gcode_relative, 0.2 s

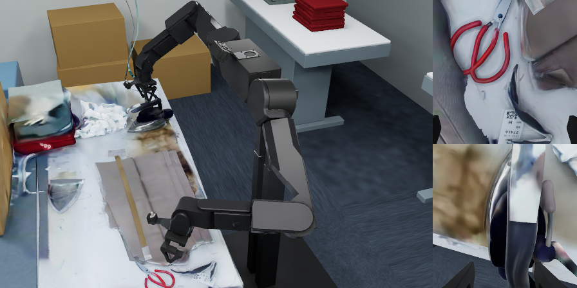R 347 -607 170, 2 1 -100, 29 -96 0, 47. L 469 309 135, 19 -14 -97, -57 -82 1, 99. Base. Camera 695 1307 1219, -28 -78 -56, -94 34 0

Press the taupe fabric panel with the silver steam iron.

T1 G91 G1 X-1.3 Y-1.0 Z0.3 A0.0 B-0.1 C-0.2 S47.7
